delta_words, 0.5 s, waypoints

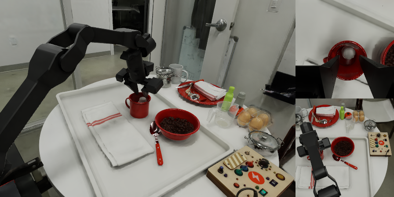R -6 359 658, 18 95 26, 83 0 -56, 41. Camera 461, 3 50 87, 100 -5 0

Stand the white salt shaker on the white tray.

R right 4 down 23 away 5 tipaway 0 open 1
